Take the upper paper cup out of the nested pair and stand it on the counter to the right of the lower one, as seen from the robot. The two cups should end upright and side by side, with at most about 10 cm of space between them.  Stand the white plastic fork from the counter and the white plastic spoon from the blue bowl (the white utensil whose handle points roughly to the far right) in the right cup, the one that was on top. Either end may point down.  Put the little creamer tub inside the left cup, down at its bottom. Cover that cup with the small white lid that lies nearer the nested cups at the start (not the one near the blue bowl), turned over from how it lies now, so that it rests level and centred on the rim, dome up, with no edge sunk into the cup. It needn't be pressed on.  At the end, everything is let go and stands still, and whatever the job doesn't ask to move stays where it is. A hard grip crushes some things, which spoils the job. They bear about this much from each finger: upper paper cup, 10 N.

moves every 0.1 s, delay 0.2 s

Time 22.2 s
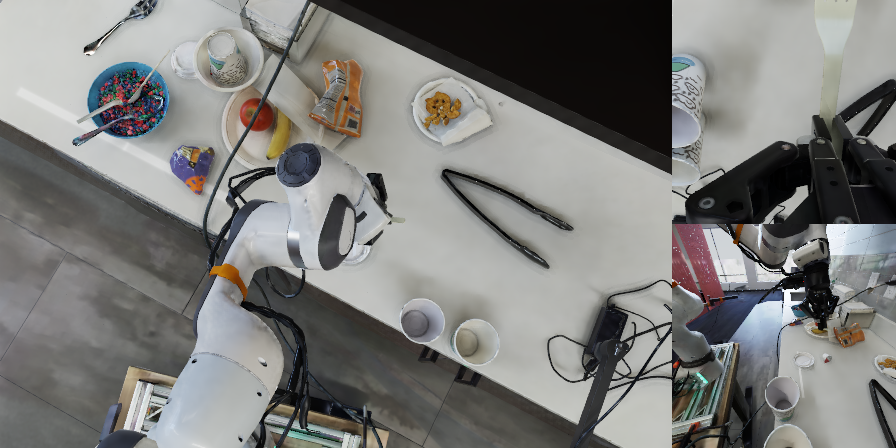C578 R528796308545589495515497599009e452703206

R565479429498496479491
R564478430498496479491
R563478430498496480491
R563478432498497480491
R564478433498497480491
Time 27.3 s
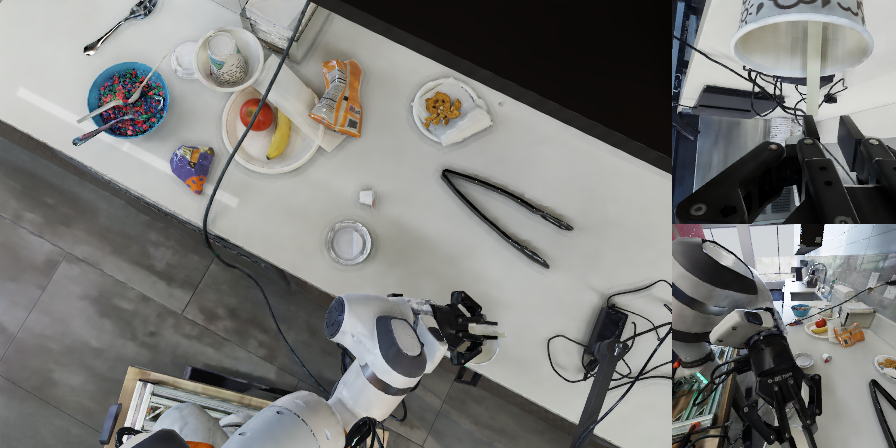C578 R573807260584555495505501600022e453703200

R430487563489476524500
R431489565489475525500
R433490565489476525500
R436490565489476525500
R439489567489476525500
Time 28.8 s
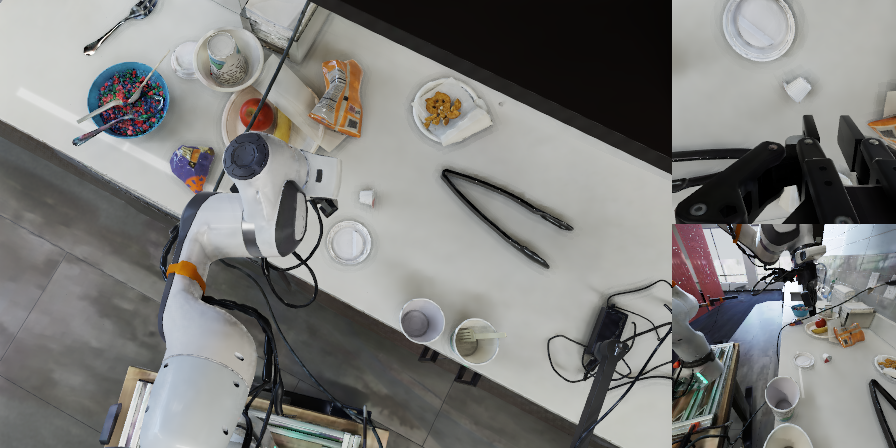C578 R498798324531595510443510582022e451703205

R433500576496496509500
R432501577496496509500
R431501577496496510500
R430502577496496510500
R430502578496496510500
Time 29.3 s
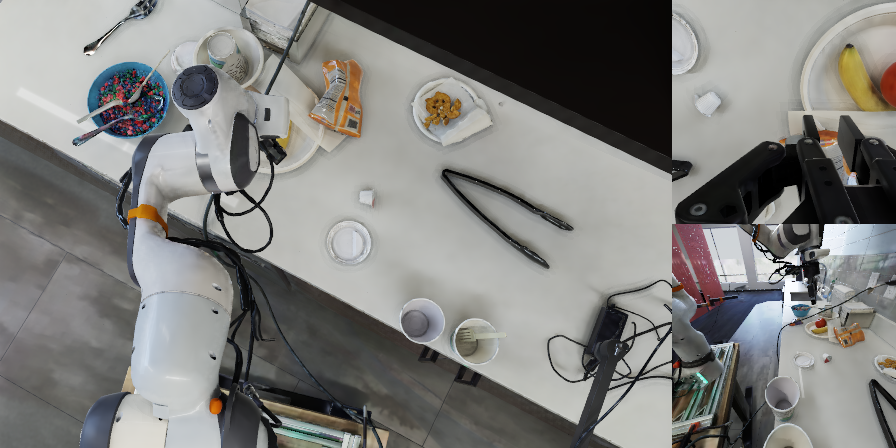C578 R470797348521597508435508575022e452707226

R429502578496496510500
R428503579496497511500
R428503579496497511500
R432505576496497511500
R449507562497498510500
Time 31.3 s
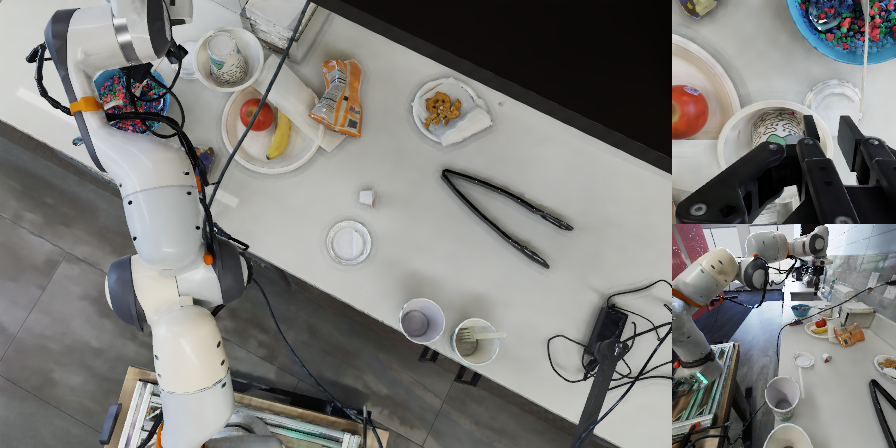C578 R420802395501600503425499566022e438760278

R499498499
hold
hold
hold
hold
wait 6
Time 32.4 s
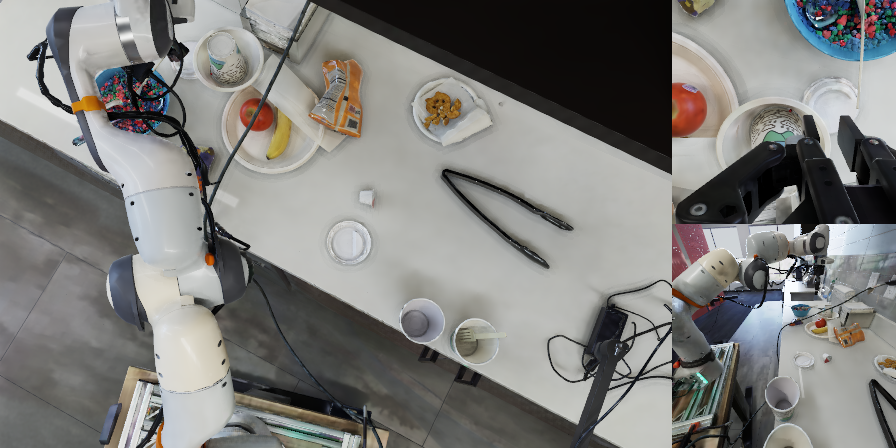C578 R420800395500600504425497566022e438761279

hold
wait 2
R495509505503499501500
R491515510504499502500
R489519510506499503500
R486528511509499505500
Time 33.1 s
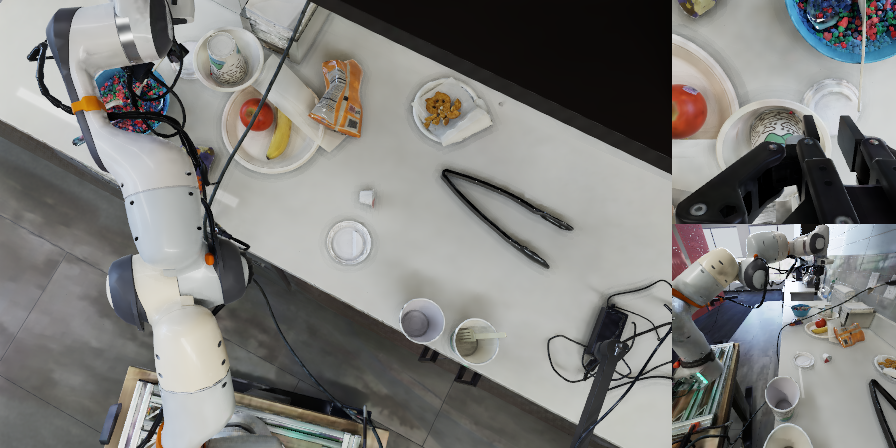C578 R420802396500600504425497566022e439759278

R483534510510499507500
R482541507508500507500
R483549504506500506500
R486544506504501504500
R489536508503501503500
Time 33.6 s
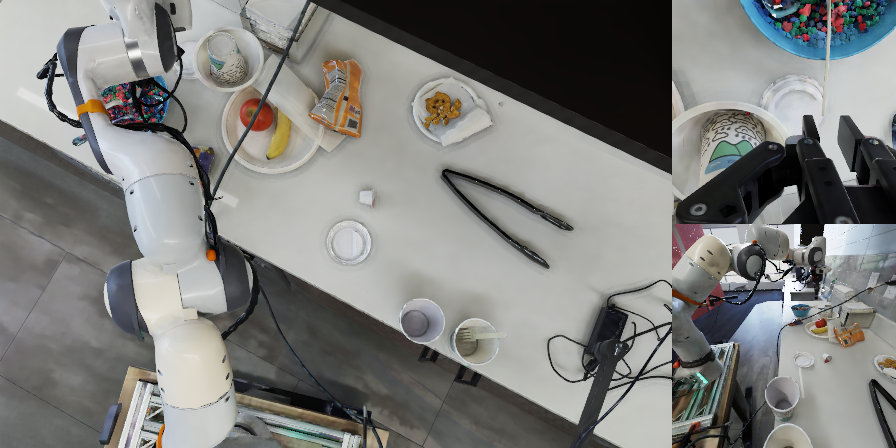C578 R414810403494599516423485562022e442749275

R493520508502502503500
R496509510503502502500
R497503511503502502500
R497501510503502502500
R497501510503502502500
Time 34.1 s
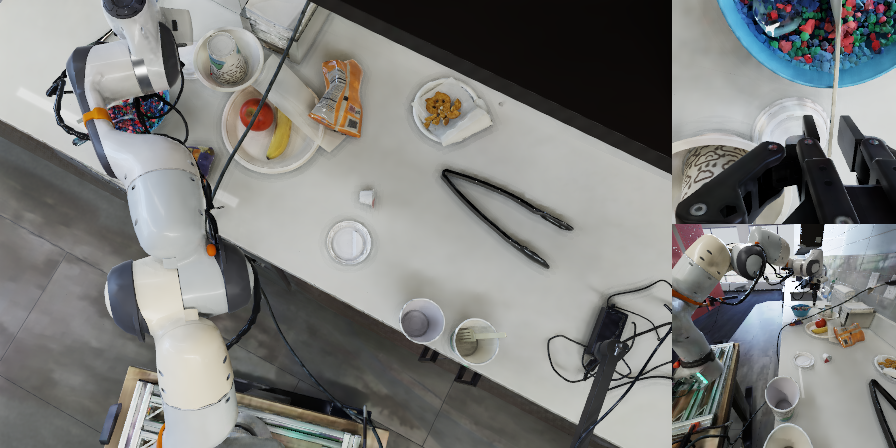C578 R410824403492598517423483561022e442749274

R497501510503502502500
R498502508502502502500
R498503506
R499502505
R500500504
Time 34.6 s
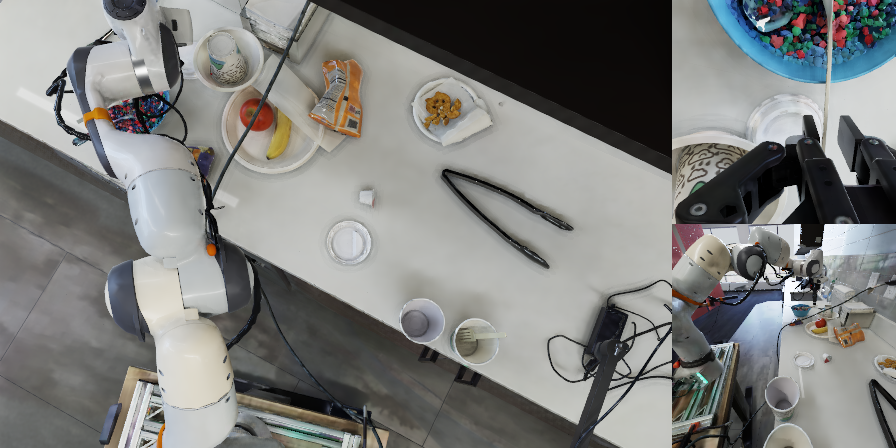C578 R410824404491598519424481562022e442749275

R500498503
R500498503
R500498502
hold
hold
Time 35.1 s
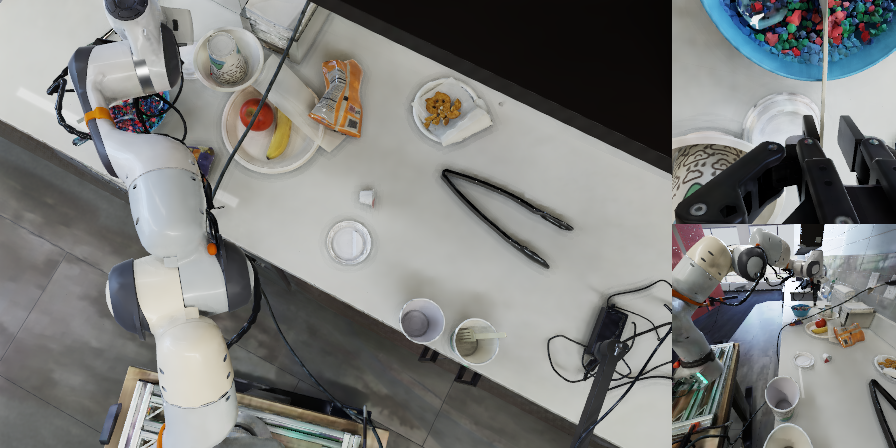C578 R410824405491598520424480562022e442750275

R500501498
R500501497
R501500497
R501500497
R501500497
R501499497
R501499498
R501499498
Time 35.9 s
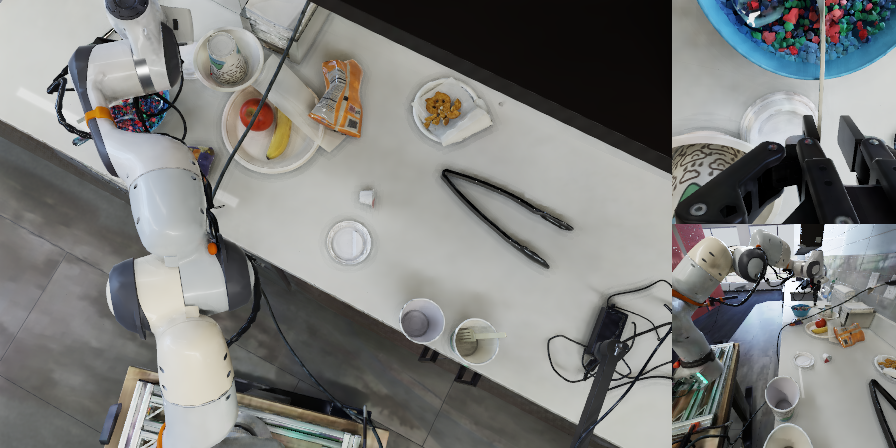C578 R410824406490597520425480562022e442751275

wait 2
R500506500
R499514502
R498520503
R497525504
R497521506
R497515507
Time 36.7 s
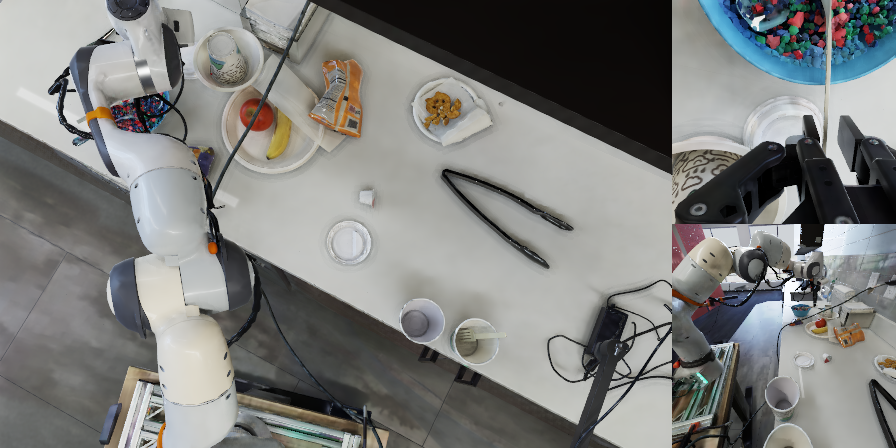C578 R410827405490598518424481563022e442752276

R497508509
R497503510503499500500
R497501510503499500500
R497501509503499500500
R497502508503499500500
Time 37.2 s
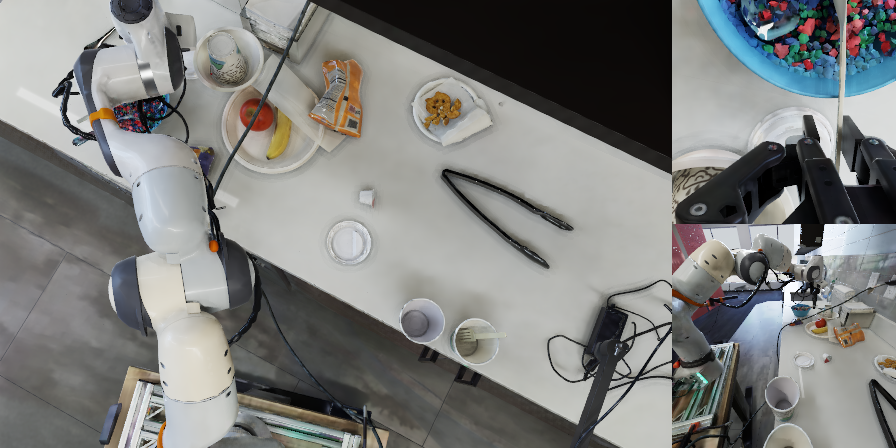C578 R410830404490598517425482563022e442754276

R497503507
R497503507503499500478
R497503506503499500478
R498502505502499499481
R499502503501499499491
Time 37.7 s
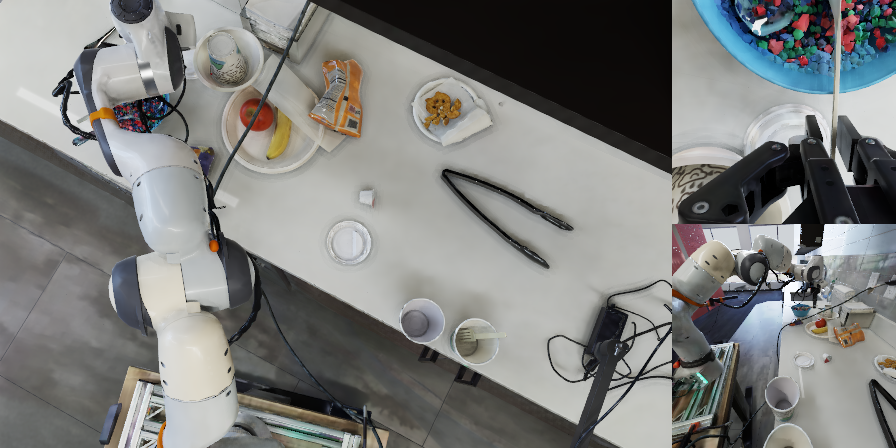C578 R409830405490598518425481563019e442754277

R501501502
R502501501
R502501501
R502501501
R502501501
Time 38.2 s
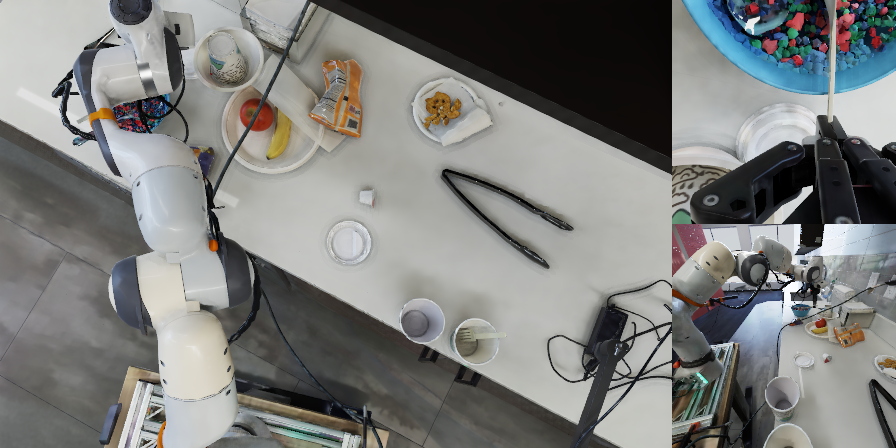C578 R408831406490598519424480562003e441755277

R502501500
R502501500
R502501500
R502501499
R502501499
R502501499
R502501499
R502501499
R502501499
R501501499
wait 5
R501490498
R502479497
R503461491
R503445483
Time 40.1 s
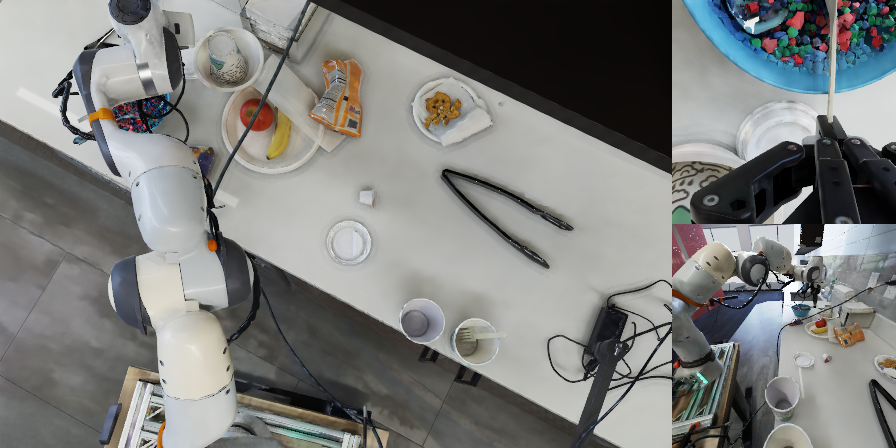C578 R409831407491598520424480562003e441754277

R508427469
R513416455499501500497
R530424437498504498497
R544436422497507496497
R556452410497510495497
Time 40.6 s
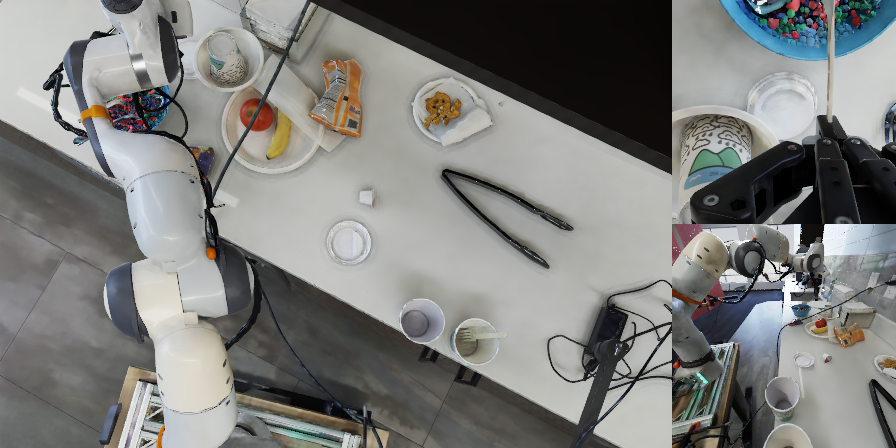C578 R413812405493597522424480562003e443744271

R563462405497511494497
R567470404499512493497
R567475405500513492497
R568479408501516489497
R569480411502518487497
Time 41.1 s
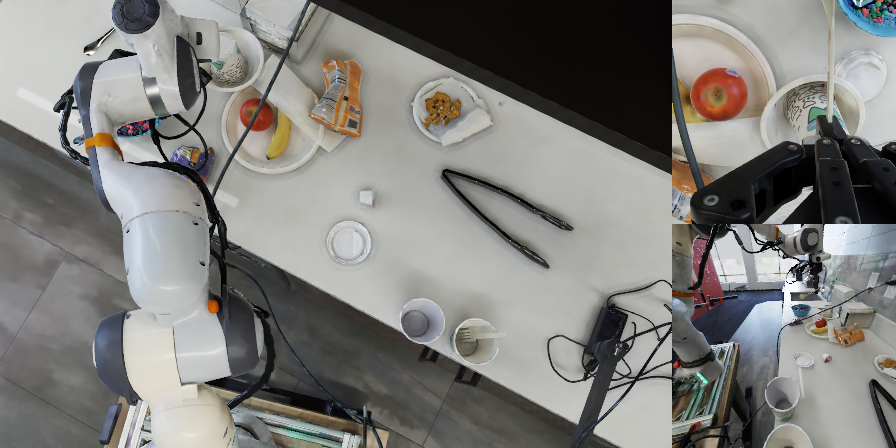C578 R436795382504598520430489570003e449720250

R569482415503520485497
R569483419504520485497
R569484421504521484497
R568485422504521484497
R568485423504521484497
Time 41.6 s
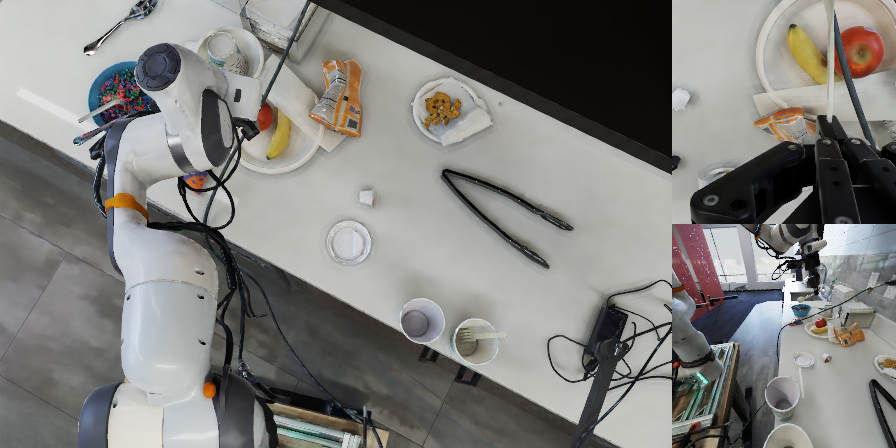C578 R466788355527595515448501585003e451707227

R568484423503520484497
R568484423503520484497
R568484424503521484497
R567485424503521484497
R566487425503520484497
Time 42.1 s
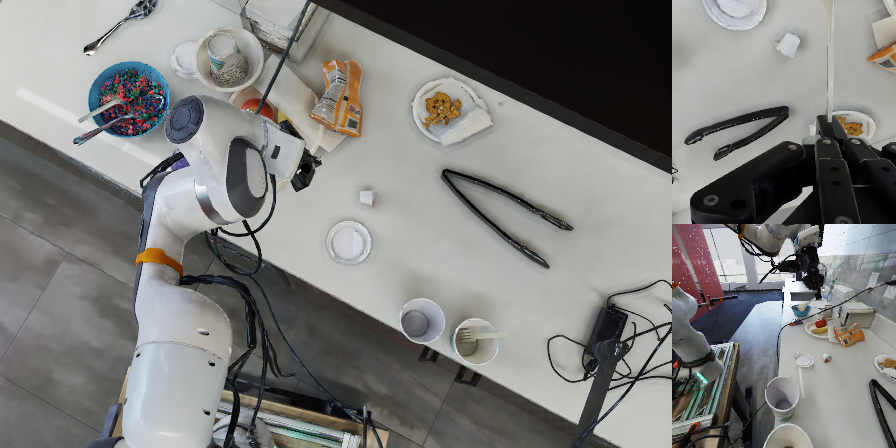C578 R496783331551586507473508596003e450703209

R565489425503518485497
R564490425503517486497
R563492425502516487497
R563493425503515488497
R562495427503514488497
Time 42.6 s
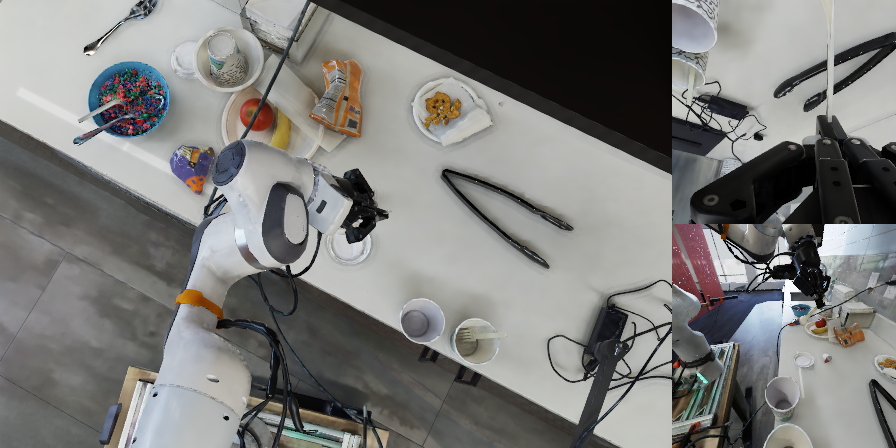C578 R525779305567574493500509600003e448703198

R562496429503513488497
R561497431504512488497
R561498433504512488497
R561498435504512488497
R562498436504512488497
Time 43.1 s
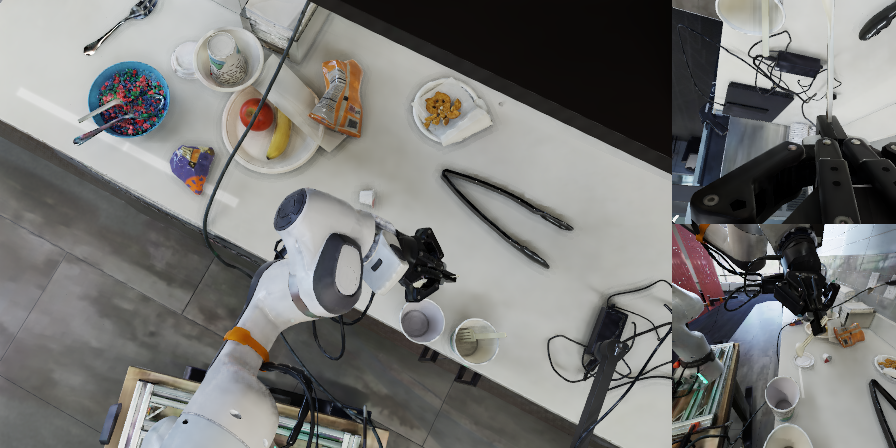C578 R554777277575562478523508597003e446703192

R557500443503511489497
R554503450503509491497
R543509463503505494497
R536513473503502497497
R522509488
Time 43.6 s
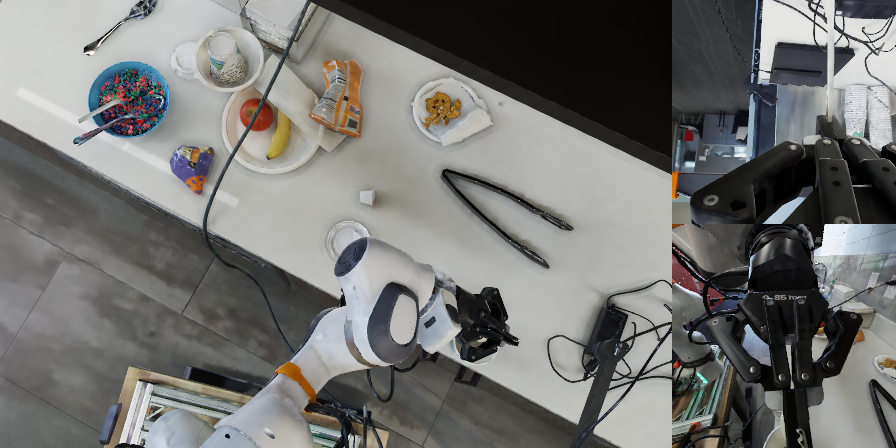C578 R577777251579551465539502592003e447703193

R512504499
R504499507
R502497510502498499497
R501497509
R501497509
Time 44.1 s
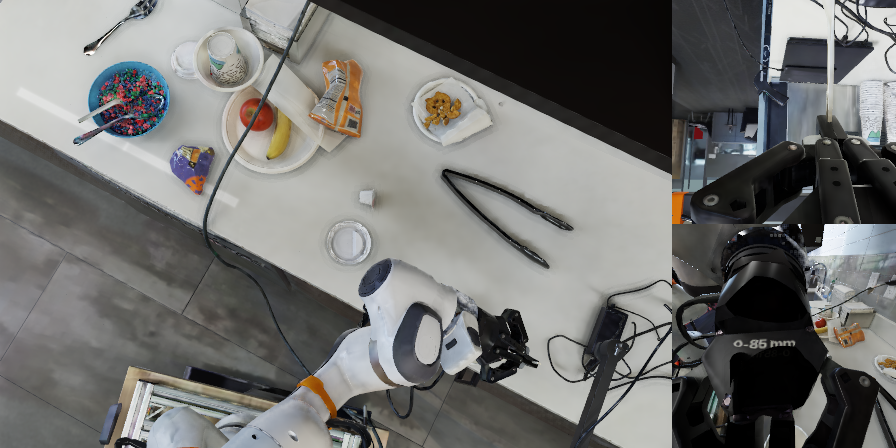C578 R584781244578550464542501591003e450703195

R500497507
R500498505
R500499502
hold
hold
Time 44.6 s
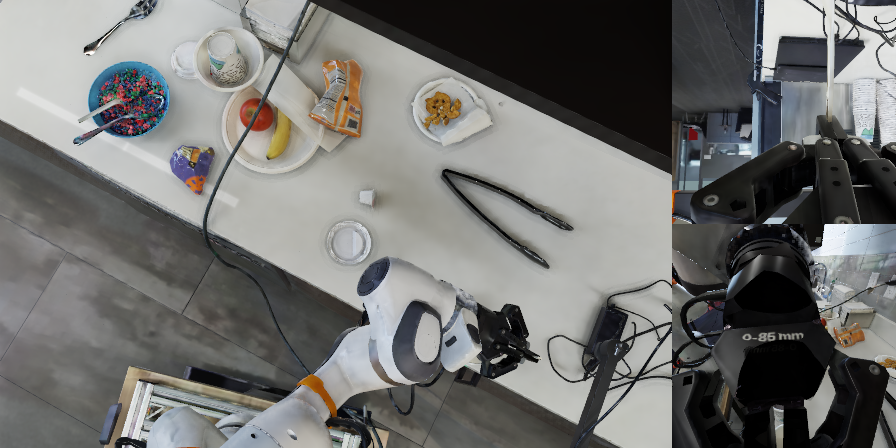C578 R585780246579550466540499592003e450703195

hold
hold
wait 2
R499512500
R498523501
R497535501
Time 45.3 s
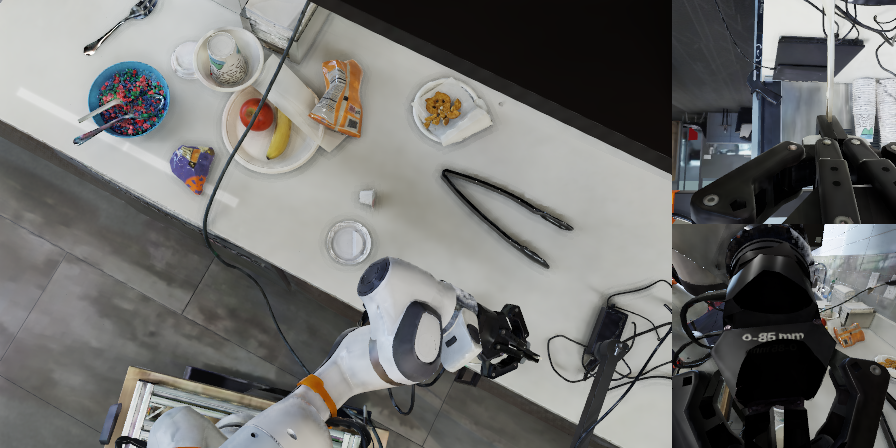C578 R585780246579550466540499592003e450703196

R495542500
R493545500
R492544500
R490544501
R489544501
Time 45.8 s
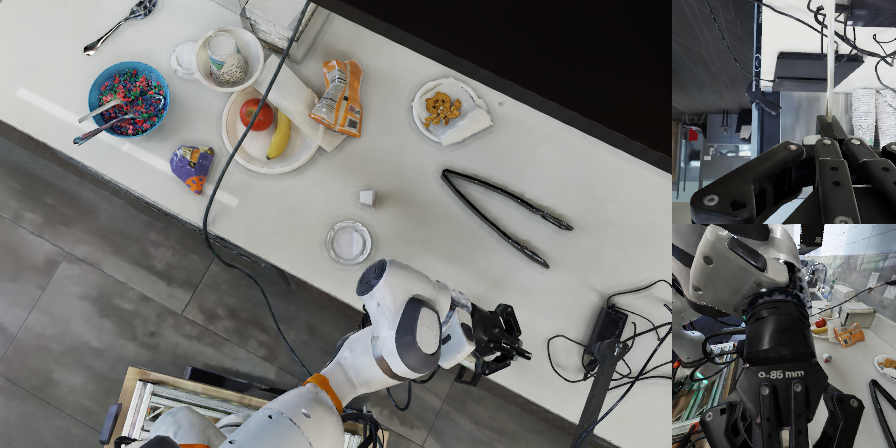C578 R585790247579550466540499592003e454703200

R488543502
R487543502
R489534501
R491525501
R493515500
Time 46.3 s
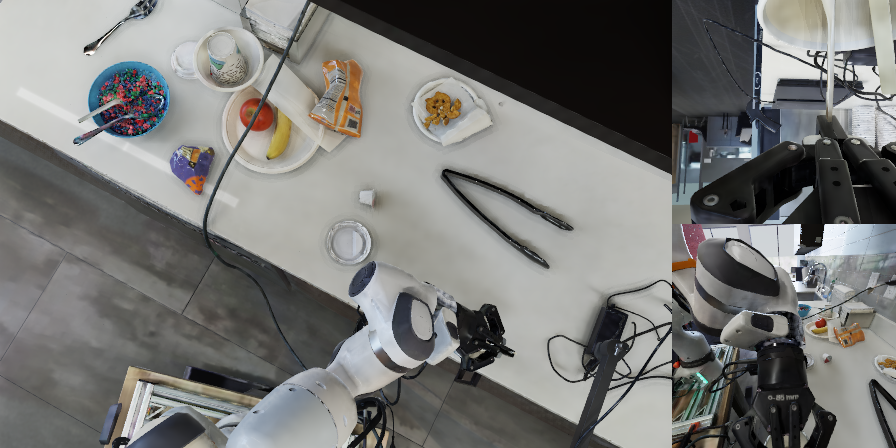C578 R581808249579550466540499592003e460704207

R495508500
R495504499500500500514
R495502499500499500511
R496500499500499500510
R496500499
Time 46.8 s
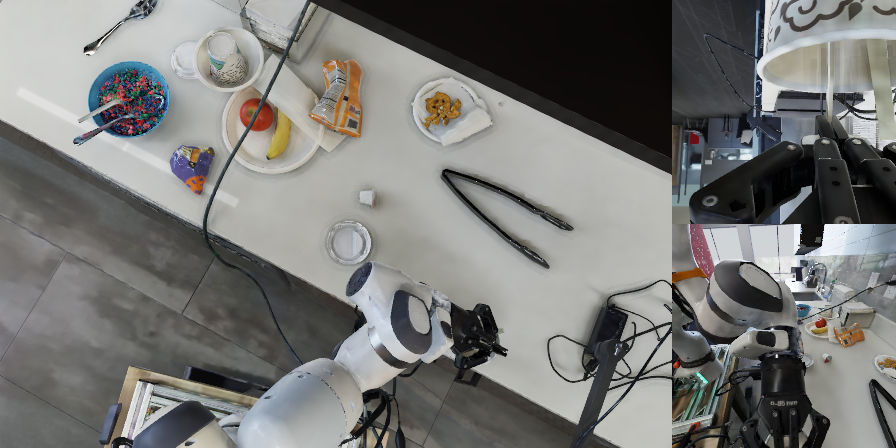C578 R580814249579551465540500591009e463704210

R496500498
R496500498
R496500498
R496499498
R497498499
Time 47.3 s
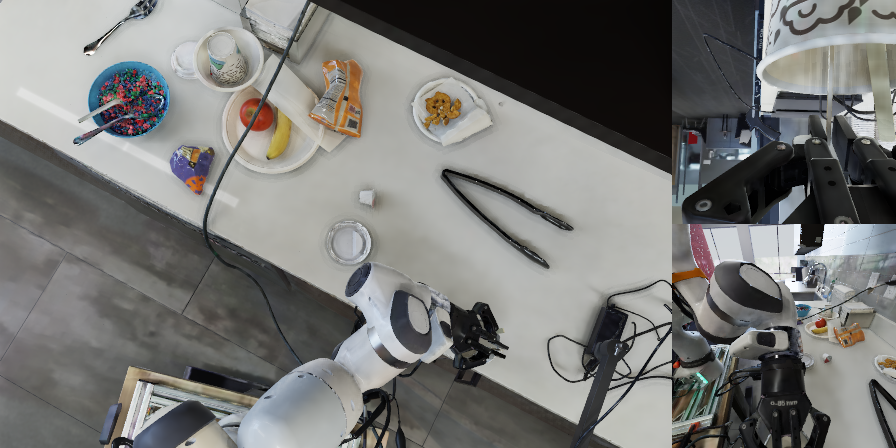C578 R580814249579551466540500592014e463704210

R497497499
R498497500
R498497500
R499498500
hold
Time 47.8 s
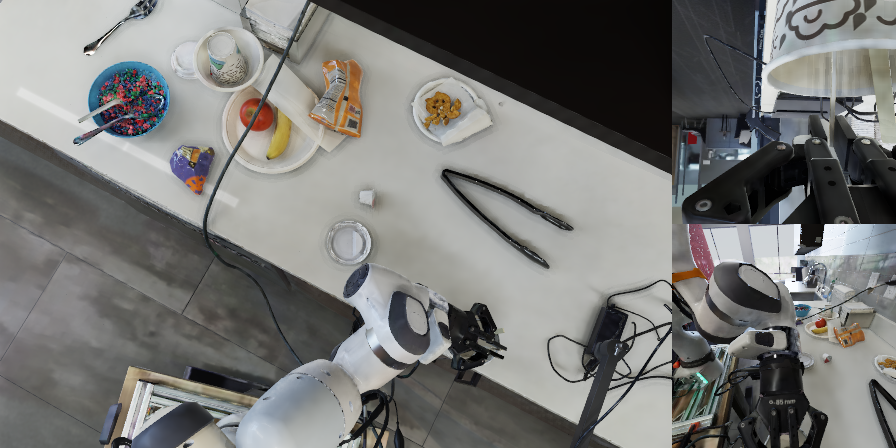C578 R579814249579551466540500592014e462704209

hold
hold
hold
R492489504
R483477507
R474468512498497502500
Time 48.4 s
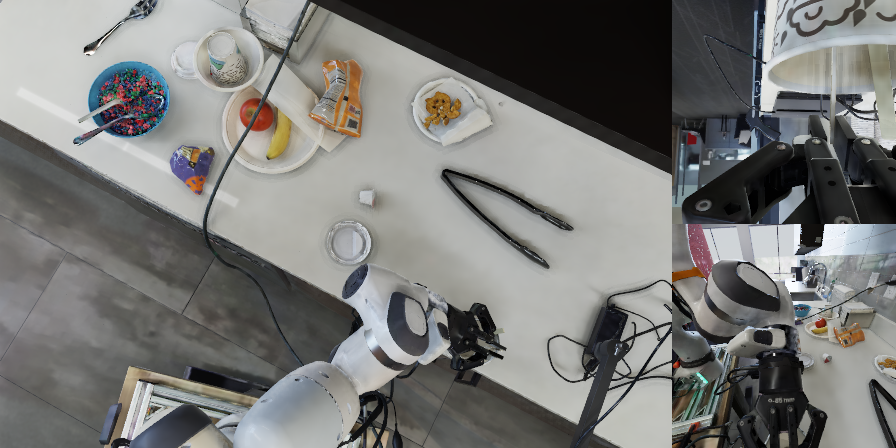C578 R579813249579551466540499592014e461704208

R468462514495495504500
R466468518490485510500
R467476522485475515500
R467486528483471517536
R467493534484470518536
